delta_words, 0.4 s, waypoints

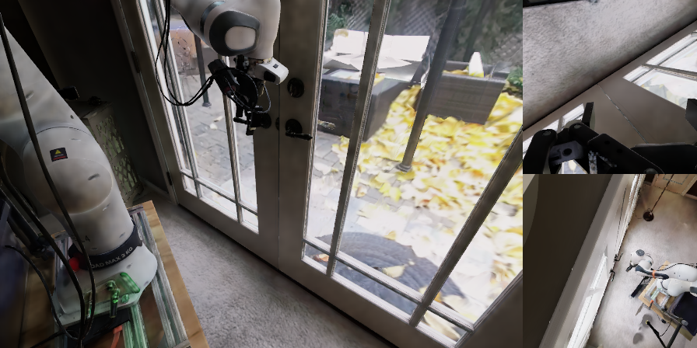R -64 341 727, -20 97 15, -37 -22 90, 90. Camera 564, -2 58 81, 100 3 0

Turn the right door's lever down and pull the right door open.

R right 122 up 13 near 26 tipaway 19 cw 43 tipleft 2
